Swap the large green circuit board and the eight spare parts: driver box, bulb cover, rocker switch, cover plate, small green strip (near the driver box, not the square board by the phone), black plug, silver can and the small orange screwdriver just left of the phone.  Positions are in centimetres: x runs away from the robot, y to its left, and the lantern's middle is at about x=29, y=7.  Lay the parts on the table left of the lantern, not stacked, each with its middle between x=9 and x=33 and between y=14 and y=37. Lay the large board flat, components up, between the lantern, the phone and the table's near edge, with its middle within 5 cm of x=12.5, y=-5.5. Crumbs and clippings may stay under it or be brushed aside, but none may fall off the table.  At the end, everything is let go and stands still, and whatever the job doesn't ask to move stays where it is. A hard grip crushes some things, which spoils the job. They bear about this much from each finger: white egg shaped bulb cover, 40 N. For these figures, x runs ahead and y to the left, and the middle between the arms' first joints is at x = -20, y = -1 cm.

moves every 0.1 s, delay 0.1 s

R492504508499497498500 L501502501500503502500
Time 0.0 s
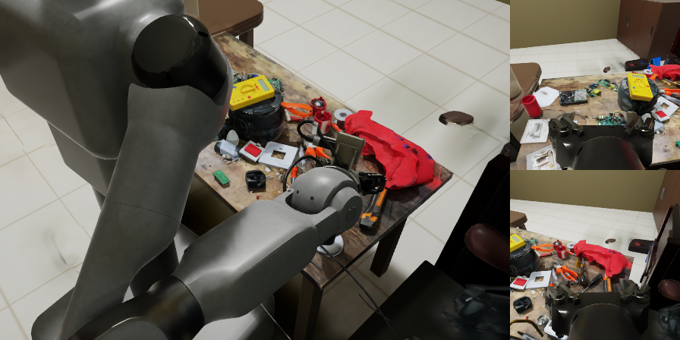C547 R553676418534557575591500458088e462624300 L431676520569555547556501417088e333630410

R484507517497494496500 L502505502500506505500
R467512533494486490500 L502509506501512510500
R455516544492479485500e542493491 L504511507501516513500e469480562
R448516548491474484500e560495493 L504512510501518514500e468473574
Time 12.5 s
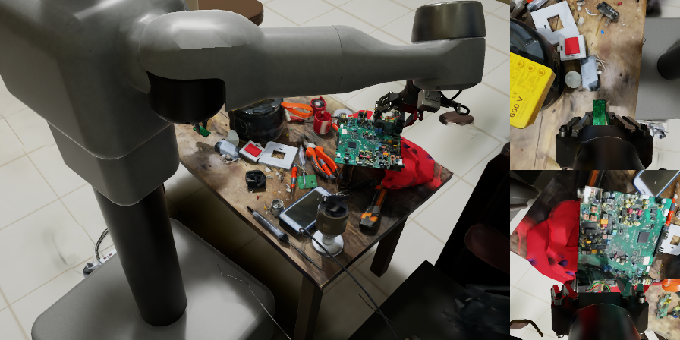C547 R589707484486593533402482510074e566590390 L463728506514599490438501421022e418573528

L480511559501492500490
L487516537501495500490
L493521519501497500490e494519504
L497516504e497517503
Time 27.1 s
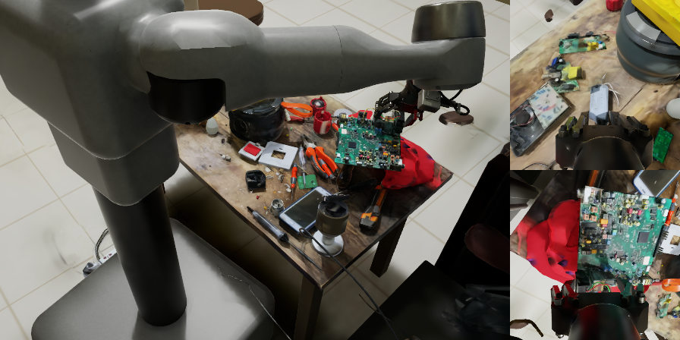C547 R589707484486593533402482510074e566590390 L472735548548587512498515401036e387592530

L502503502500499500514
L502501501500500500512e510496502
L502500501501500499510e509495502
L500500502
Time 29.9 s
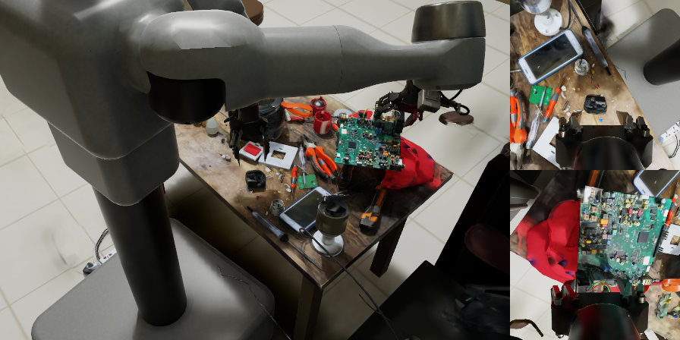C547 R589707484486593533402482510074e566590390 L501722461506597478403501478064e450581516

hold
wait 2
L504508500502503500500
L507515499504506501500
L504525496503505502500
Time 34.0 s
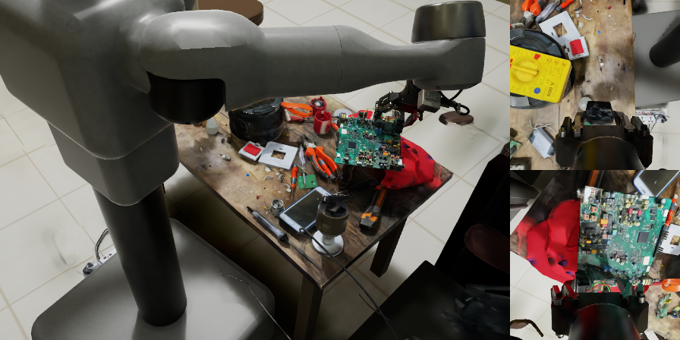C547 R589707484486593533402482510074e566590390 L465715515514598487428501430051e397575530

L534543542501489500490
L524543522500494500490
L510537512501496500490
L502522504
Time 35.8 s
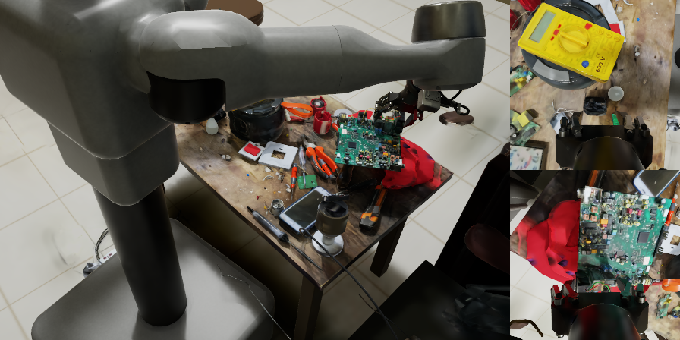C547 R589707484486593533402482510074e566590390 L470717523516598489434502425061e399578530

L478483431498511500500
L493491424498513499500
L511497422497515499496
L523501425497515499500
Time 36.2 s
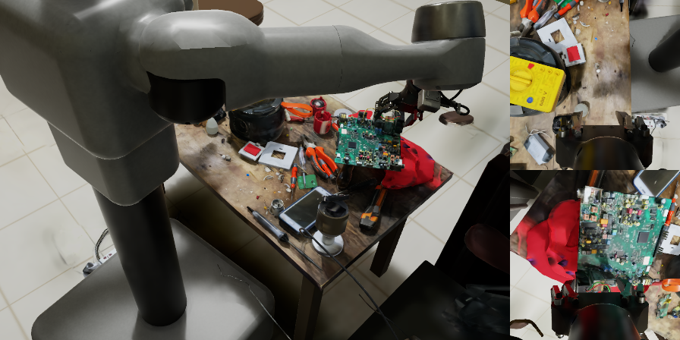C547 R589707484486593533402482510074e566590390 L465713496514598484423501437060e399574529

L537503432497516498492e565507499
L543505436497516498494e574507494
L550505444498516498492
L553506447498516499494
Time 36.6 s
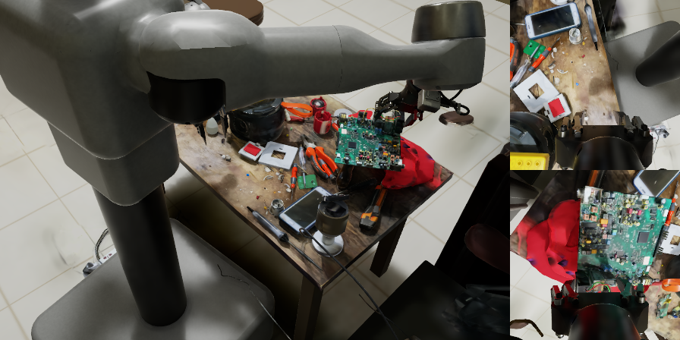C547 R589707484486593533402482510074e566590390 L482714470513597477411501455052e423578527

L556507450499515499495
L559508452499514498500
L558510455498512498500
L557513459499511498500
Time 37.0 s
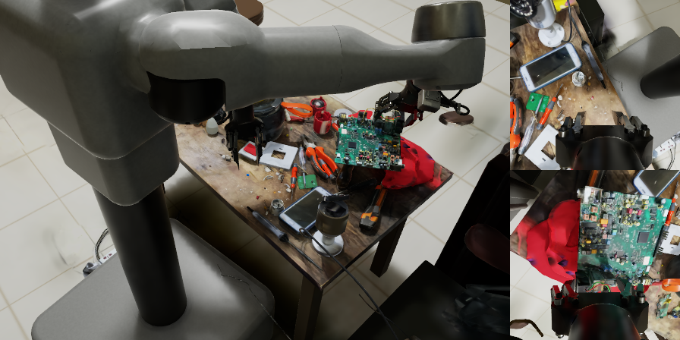C547 R589707484486593533402482510074e566590390 L503717450509596473403501474047e448585517

L541516471500507499500
L526517481500504499500e517528486
L510512494e503521497
L503504497
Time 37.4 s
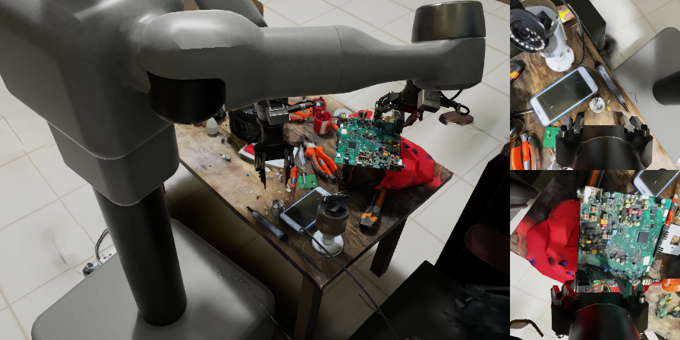C547 R589707484486593533402482510074e566590390 L515723441508596472402503482047e459592510

hold
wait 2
L502508499
L503515497501499501500
L502524494
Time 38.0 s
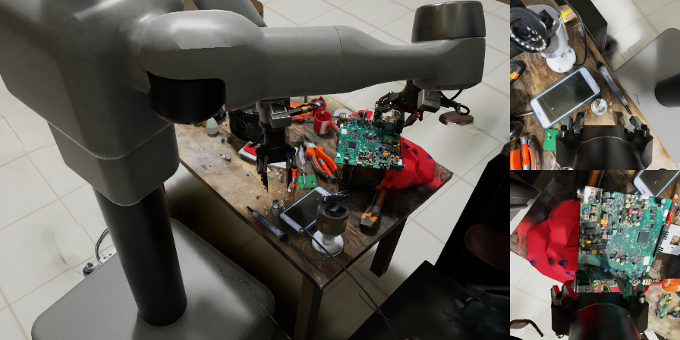C547 R589707484486593533402482510074e566590390 L516726441508596473402502481047e459597509

L501528491
L500522492
L500513494
L501505498499500500479
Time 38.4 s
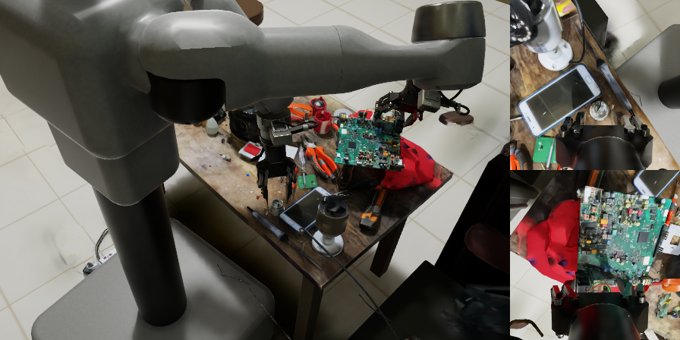C547 R589707484486593533402482510074e566590390 L516734439507596473402502481047e459607508

L500502499500500500479
L500500500500500500485
L500500500500500500493
L500500500500500500493
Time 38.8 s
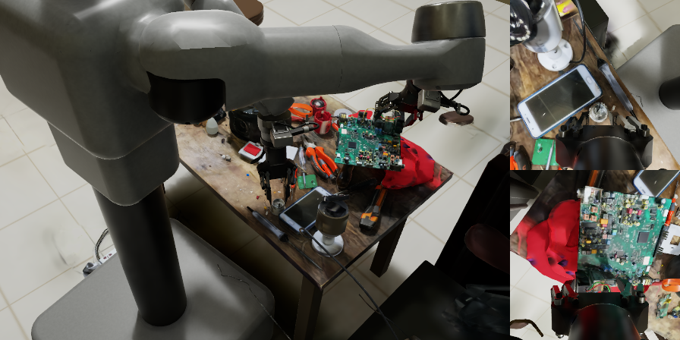C547 R589707484486593533402482510074e566590390 L516734439507596472402502481034e458608508

L500500500500500500493
L499492501500501499467
L497484502
L496478504
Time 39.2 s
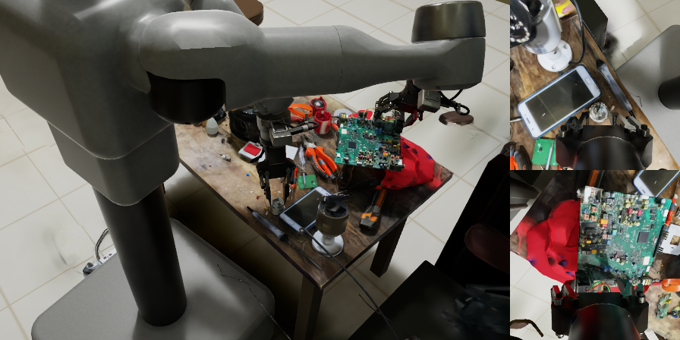C547 R589707484486593533402482510074e566590390 L515732439508596472402502481033e458606509

L495476504
L496484502e499483504
L499494500e502490500
hold
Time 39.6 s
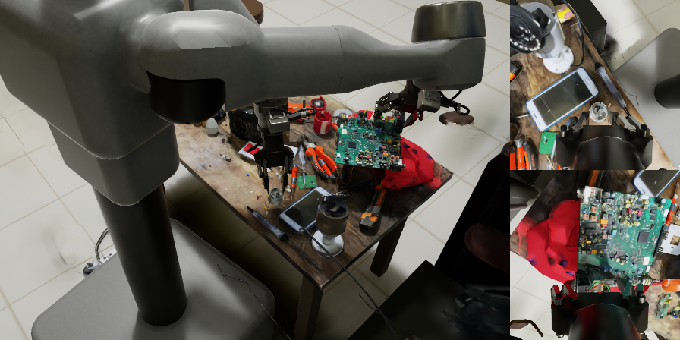C547 R589707484486593533402482510074e566590390 L515726440508596472402503481033e456601511

hold
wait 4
L491498507
L482497515
L466496529500499501490
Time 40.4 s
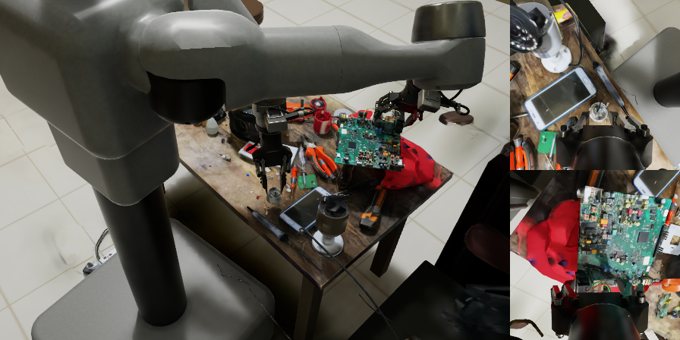C547 R589707484486593533402482510074e566590390 L511725442508596472402503481033e452599514

L455495538
L448493546500498500490
L446491547
L447490550500498501490e449469521
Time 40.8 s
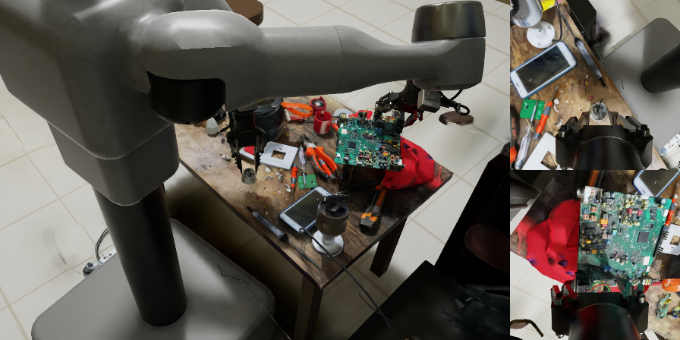C547 R589707484486593533402482510074e566590390 L493723460509596472402503479033e436591524

L450490552e449469516
L455491557501498500490
L456491558
L461491561501498501490
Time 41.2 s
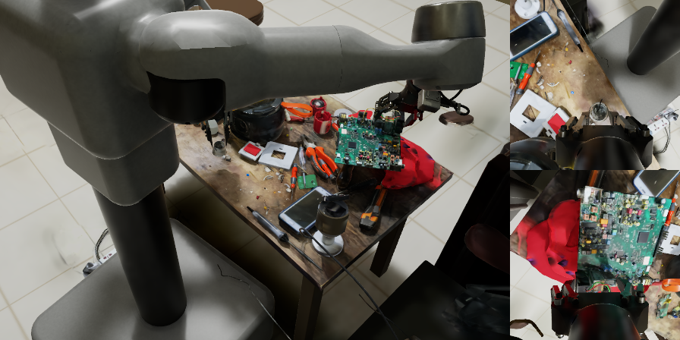C547 R589707484486593533402482510074e566590390 L475719481509596472403502478033e415581529

L466492565
L474495570501497500490
L478497573501497500490e467497499
L485504575
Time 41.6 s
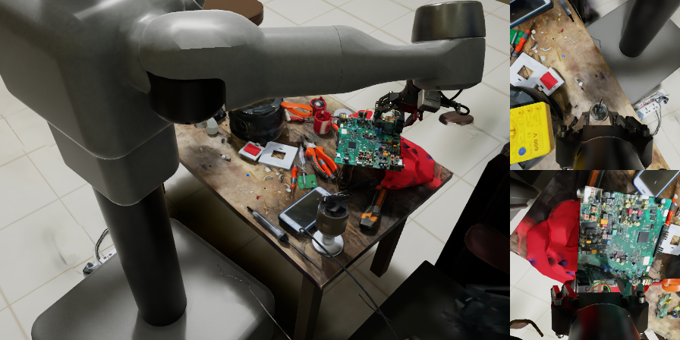C547 R589707484486593533402482510074e566590390 L463716506509595471403502476033e401576530

L492511575
L497526563
L500537551502498501490
L501538526
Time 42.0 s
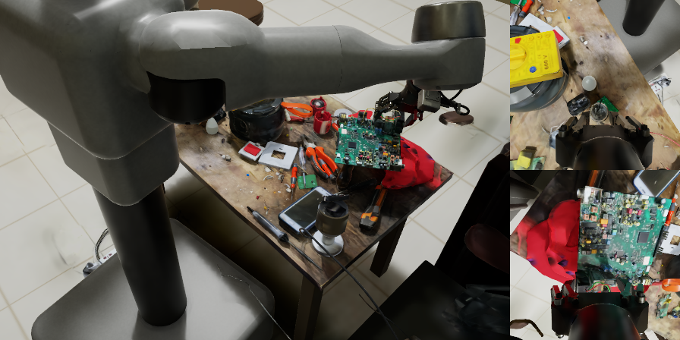C547 R589707484486593533402482510074e566590390 L462725530509596472403502475033e401581531

L500534512
L499522502
L499511501
L501503502500500500514
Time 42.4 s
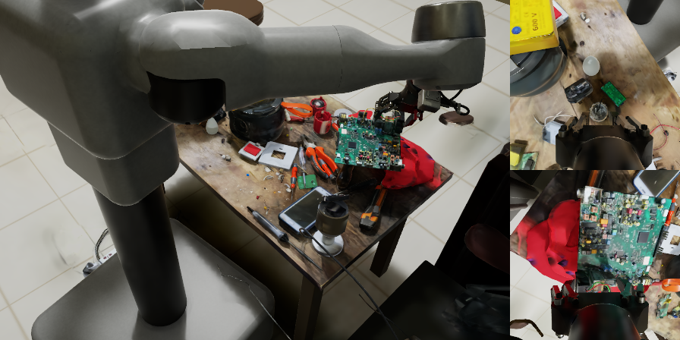C547 R589707484486593533402482510074e566590390 L462734533509596473403502474033e406589531

L501502501500500500512
L500501501500500500510
hold
hold
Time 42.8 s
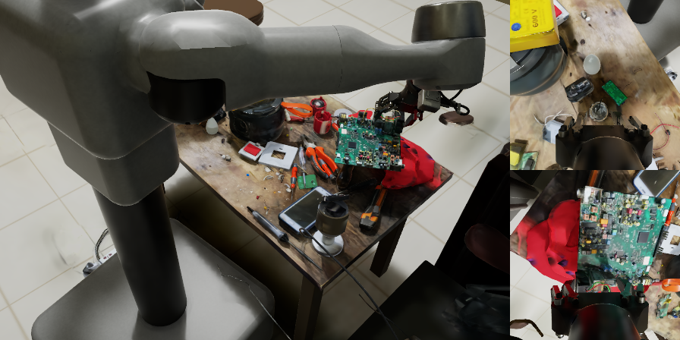C547 R589707484486593533402482510074e566590390 L462734533509596473403502474044e406589531

hold
L499489503
L498477506
L498466502
L497464495
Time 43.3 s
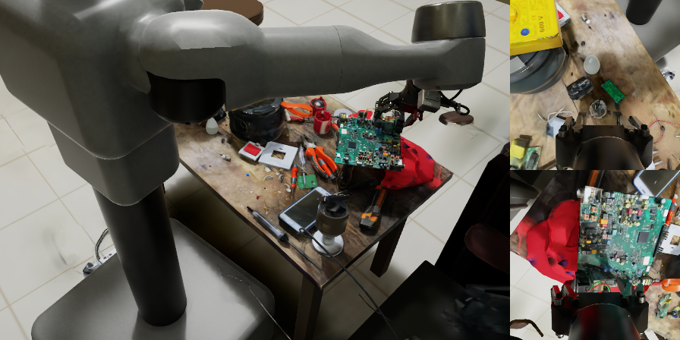C547 R589707484486593533402482510074e566590390 L461727535509596473403502474044e402584531

L498465469501503499500
L500466447503505498500
L508471427502507498500
L515476423502508498500
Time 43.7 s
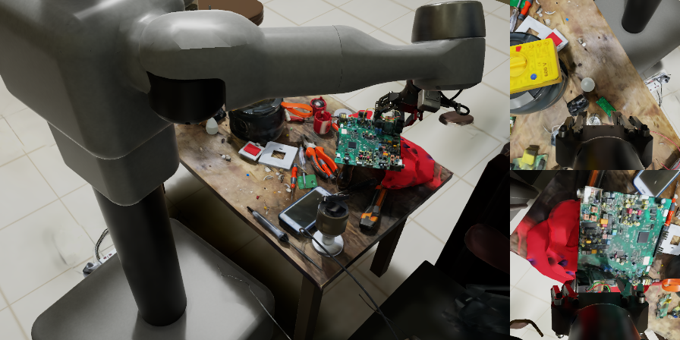C547 R589707484486593533402482510074e566590390 L462714519509597477402504478044e398575530

L526483425503509497500
L535487427504510496500e532500501
L544494433504510497492
L550500437503510497492
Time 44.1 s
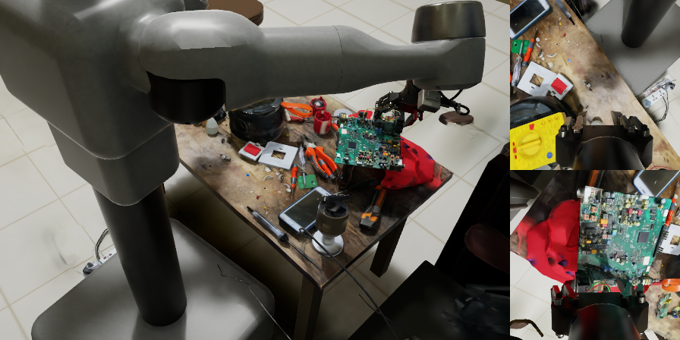C547 R589707484486593533402482510074e566590390 L475709492511598482401509490042e409573529

L557506447504510497489
L561509454504509497493
L567513464504508497495
L570516472504507497500
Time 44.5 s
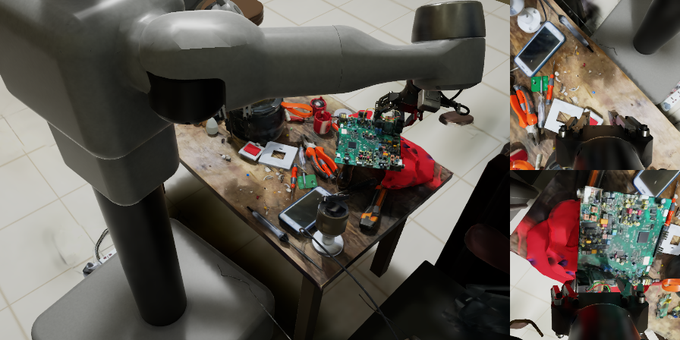C547 R589707484486593533402482510074e566590390 L499713473512598486401513504031e435580523

L569522480504506498500e552535475
L567525486503505498500e544540474
L549525491501503498500
L531523497
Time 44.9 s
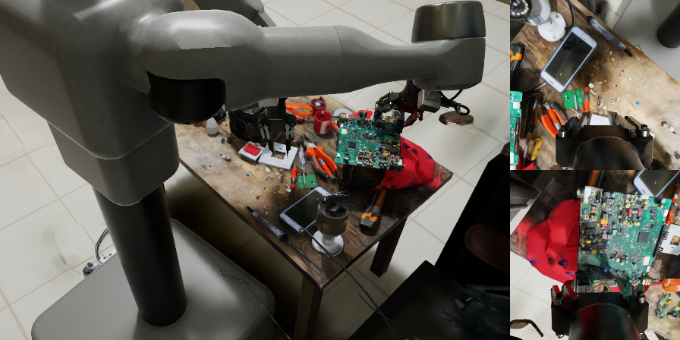C547 R589707484486593533402482510074e566590390 L523722466514598489402516513031e453591515

L512515502
L503506502e500510499
Le498505501
hold
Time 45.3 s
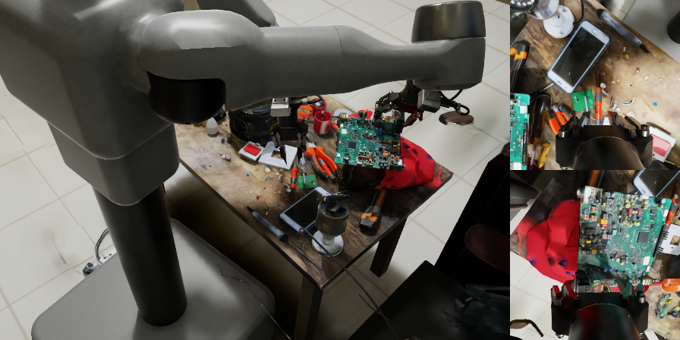C547 R589707484486593533402482510074e566590390 L526725466514598489402516513031e456596512

hold
hold
L502509500501500500500
L503518499
L503526497
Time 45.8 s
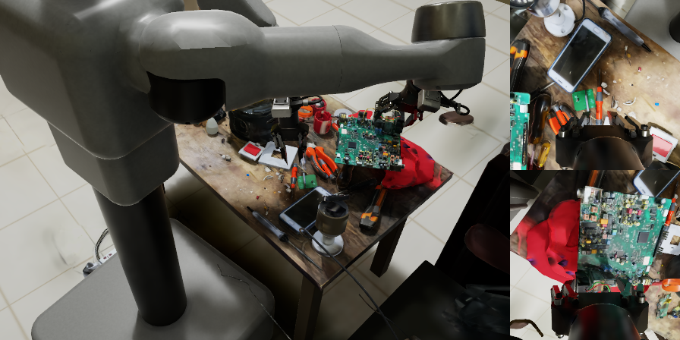C547 R589707484486593533402482510074e566590390 L527728466515598490402516512031e457599511

L502528498
L501520499e499521496
L500511500e497516499
L501504499500499500478
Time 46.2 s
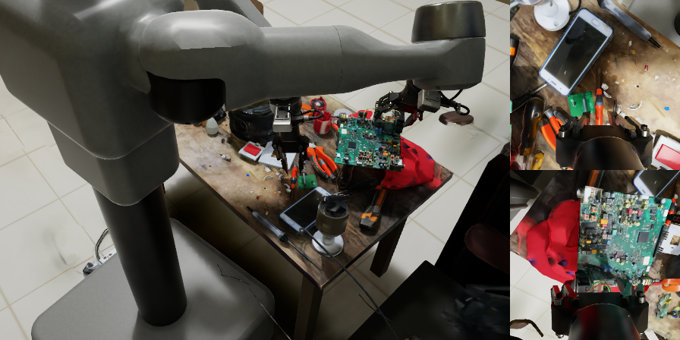C547 R589707484486593533402482510074e566590390 L528736465514598490402516513031e458605509

L501501500500499500478
L500500500500500500485
L500500499500500500494
L500500499500500500494
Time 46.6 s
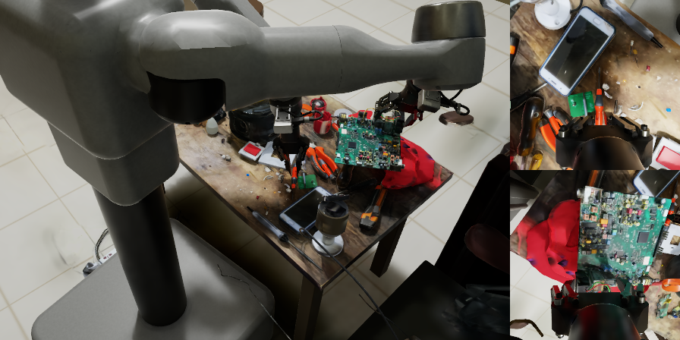C547 R589707484486593533402482510074e566590390 L528736466515598490402516512015e457606509

L500500499500500500494
L498492499500501500486
L497485499
L496478500
L494475500
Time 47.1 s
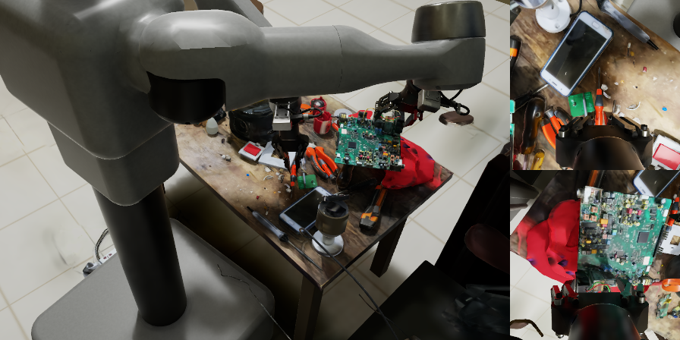C547 R589707484486593533402482510074e566590390 L527732465514598490402516513015e457603510

L495484500
L498494500
hold
hold
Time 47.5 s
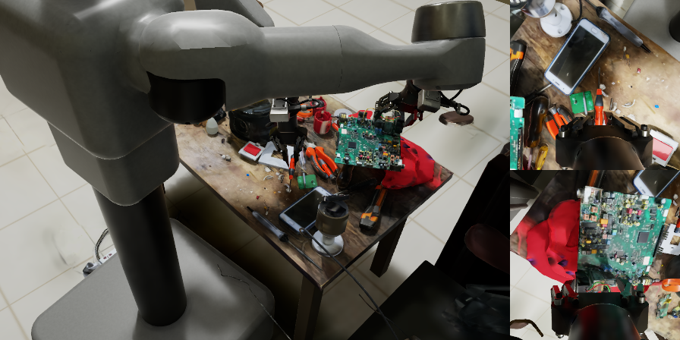C547 R589707484486593533402482510074e566590390 L526728465515598490402516513015e454599513

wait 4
L489499503
L479497505500501500490
L459495511500504500490
L446494515500507500490
L436493522500509500490
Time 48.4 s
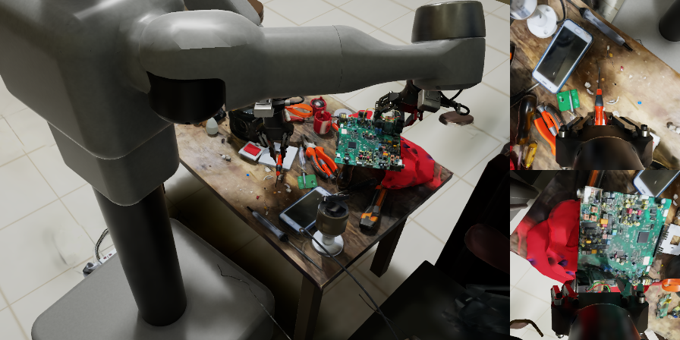C547 R589707484486593533402482510074e566590390 L512726470514598490403516517015e445595519

L435491524500510500490
L436491530500510501490
L438491533500511501490
L443491541500511500490e444475513
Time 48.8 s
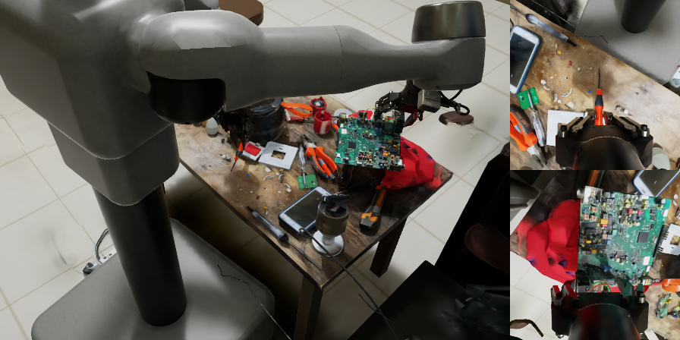C547 R589707484486593533402482510074e566590390 L487723482513598488407516532015e425585527

L445492546500511500490e442477509
L451493552500510500490
L455494555501510501490
L462497562501510500490
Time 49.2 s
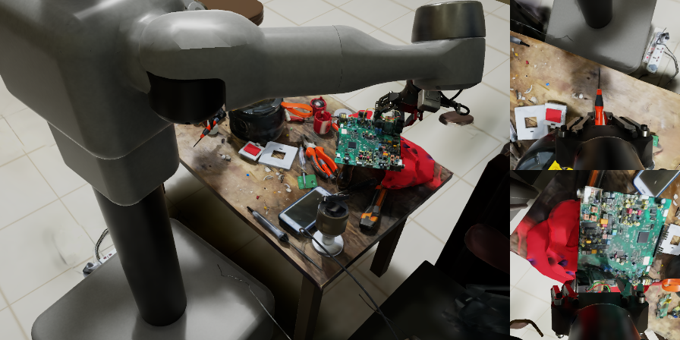C547 R589707484486593533402482510074e566590390 L467720501510598485413516547015e406577530

L466499565501509500490
L470505569501508501490
L474510570501508500490
L481522563502505500490e500515502
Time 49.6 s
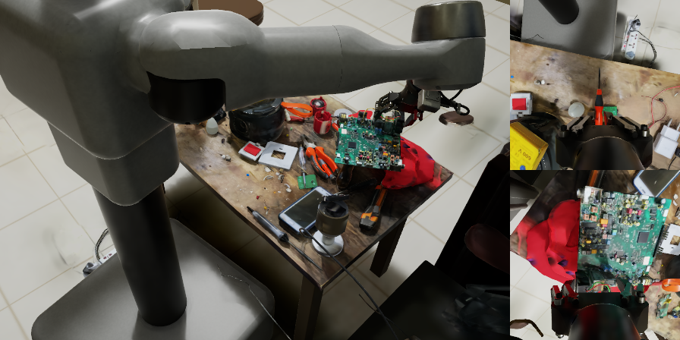C547 R589707484486593533402482510074e566590390 L456721526509598483422517560015e396575530

L484533552502503501490
L491535528500503501490
L496532513
L499520503
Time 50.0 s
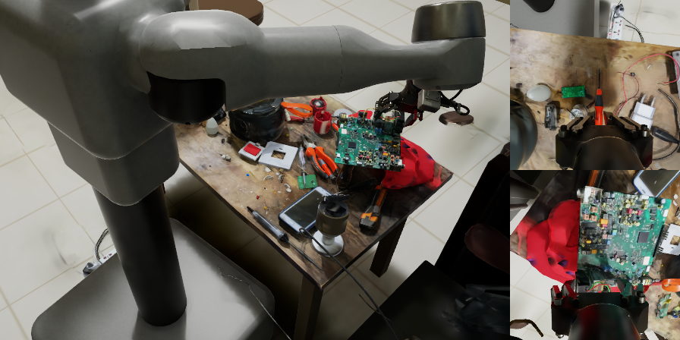C547 R589707484486593533402482510074e566590390 L451733539508598484423516562015e399581531

L500510501e513503500
L501503502501501500514e512497500
L500501502501501501512
L500500502500500500510
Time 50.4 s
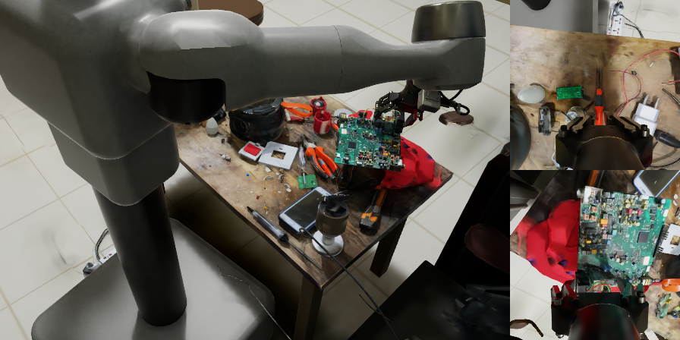C547 R589707484486593533402482510074e566590390 L451736539507598484424516563024e403584531

L500500501
hold
hold
hold
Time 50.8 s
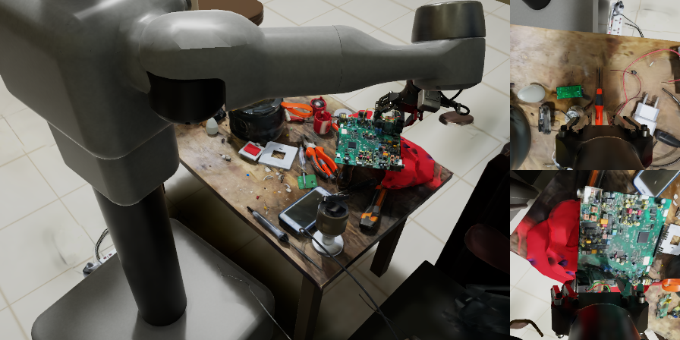C547 R589707484486593533402482510074e566590390 L452736540508598484424516562026e402582531

L499491502
L498482502
L501478494501500500500
L503479482502500499500e495478497
L511484459503500498500e496480497
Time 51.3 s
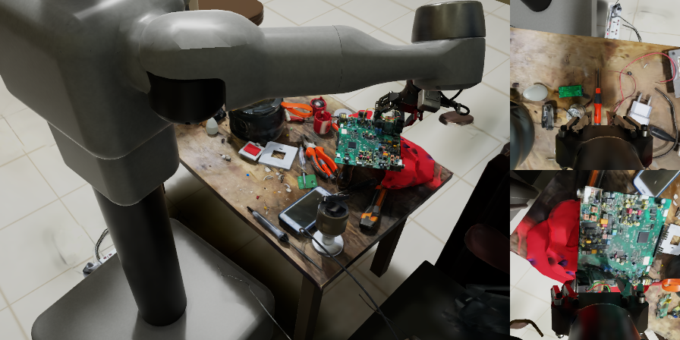C547 R589707484486593533402482510074e566590390 L452729538508599486423515562026e400578530

L514488443504499498500
L525491429504499496512
L531492430505499495512
L539493432506498495528
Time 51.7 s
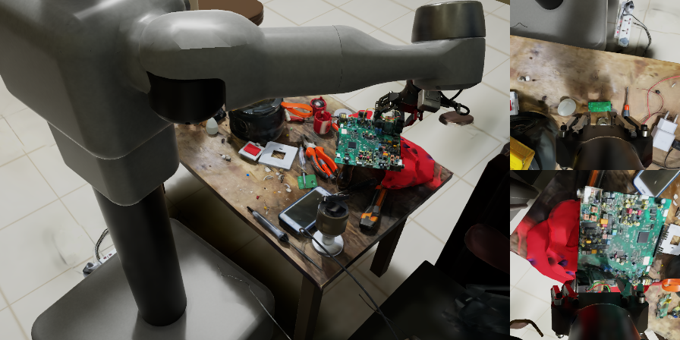C547 R589707484486593533402482510074e566590390 L460725517513599496422513561035e404575530

L542495435506497495521
L549495441506497495528
L553496447505497496518
L557497456505497496511
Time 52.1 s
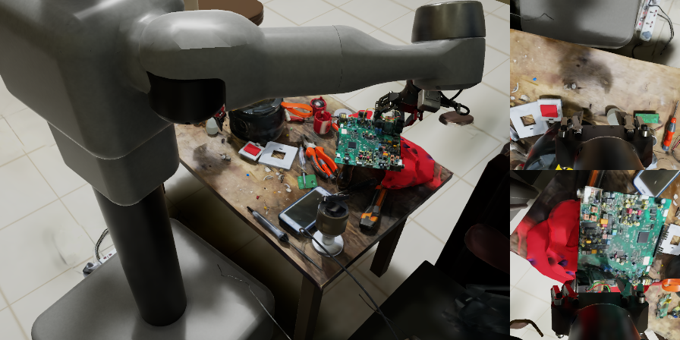C547 R589707484486593533402482510074e566590390 L479723496519598508419511557068e420581528

L556499463504497497500
L542504477503498498500
L530508488e519520493
L512507497e505514498
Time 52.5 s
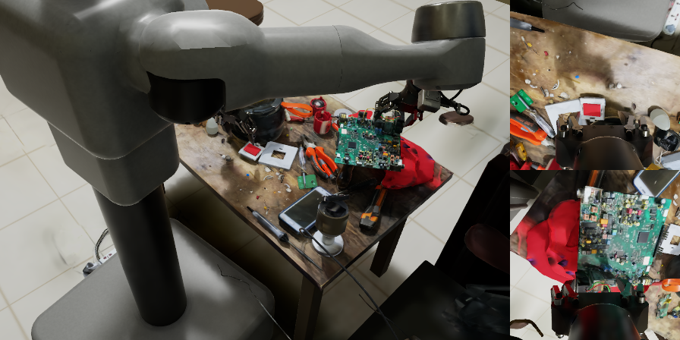C547 R589707484486593533402482510074e566590390 L495724486521597513417511555070e436588524

L505502498
hold
hold
L505507500500499499505
L509515501500498499505
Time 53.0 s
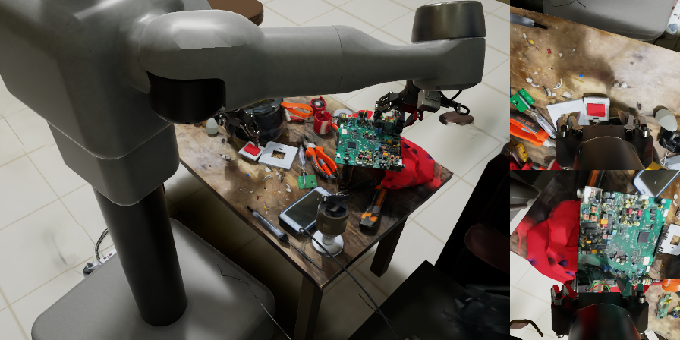C547 R589707484486593533402482510074e566590390 L497726486522597513417511555071e437592523

L509523503
L508527504
L504520503
L501512502
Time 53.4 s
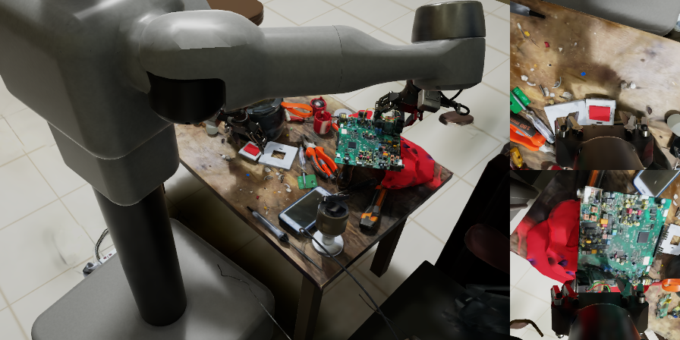C547 R589707484486593533402482510074e566590390 L500735487522597514416511553075e439597522

L502504501500500500473
L501502500500500500473
L500501499500500500480
L500501499500500500494
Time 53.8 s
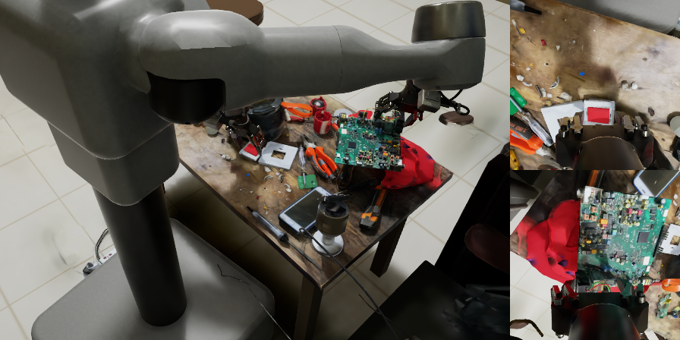C547 R589707484486593533402482510074e566590390 L500735488522597514416512553055e440599522

L500501499500500500494
L500501499500500500494
L498493497500500500460
L497485495
L494477496
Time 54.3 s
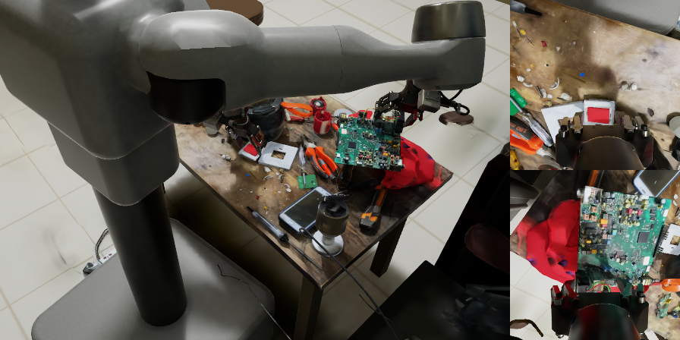C547 R589707484486593533402482510074e566590390 L499733487522597514416511554055e439597522

L493474498
L495484499
L499493498
hold
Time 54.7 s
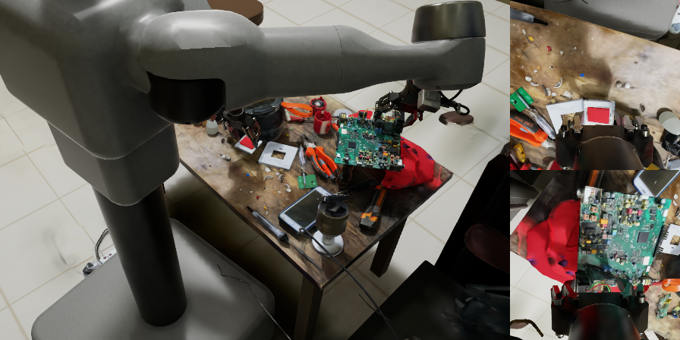C547 R589707484486593533402482510074e566590390 L498727486522597514416511554055e438593523

hold
hold
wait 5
L488500500
L476500499500502500490
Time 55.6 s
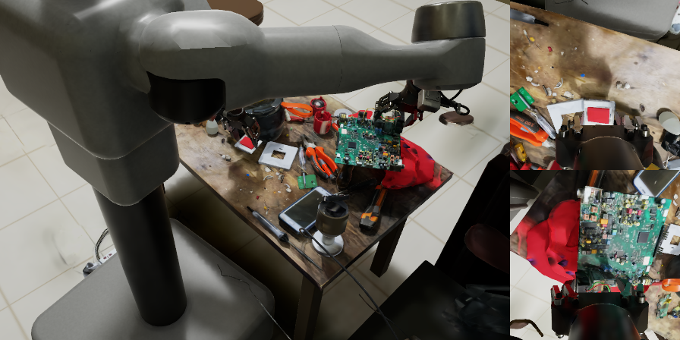C547 R589707484486593533402482510074e566590390 L497727486522596514416512553055e435592524

L454502506499506501490
L439502513499509501490
L429502526500511501490
L429502530500513501490
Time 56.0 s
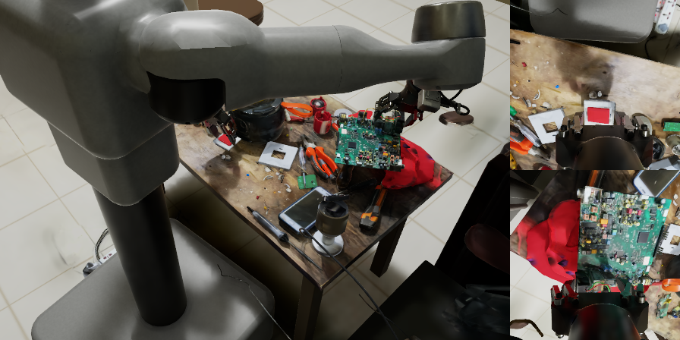C547 R589707484486593533402482510074e566590390 L477727491525596510424513563055e422586528

L430503539501512502490
L433504543501512502490
L441506542500510501490e449481499
L447509541501507501490e456488498
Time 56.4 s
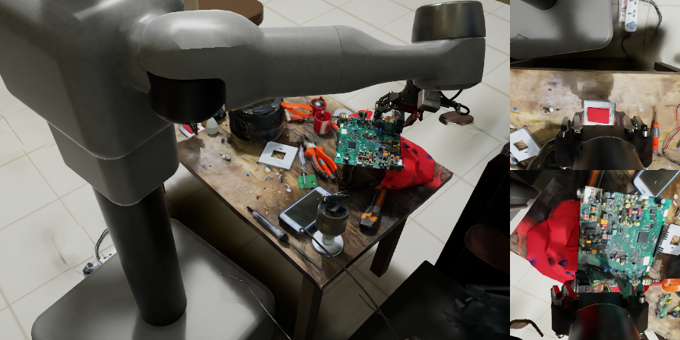C547 R589707484486593533402482510074e566590390 L452728506526596505437513576055e404577530

L466515528501503501490
L483520514
L495516504
L498510501
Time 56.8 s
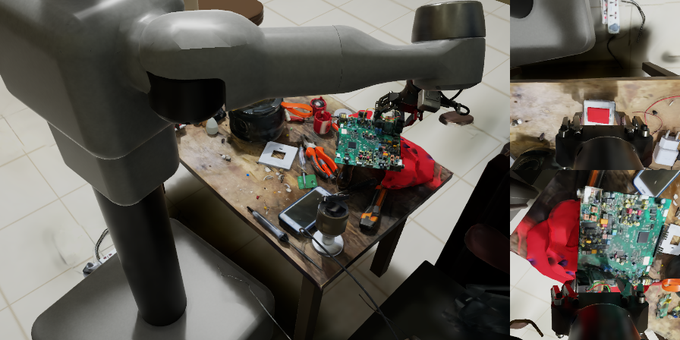C547 R589707484486593533402482510074e566590390 L443734514525597506438511578055e396577530

L501504500500501500514
L500503500500501500512
L500501500500501500510
hold
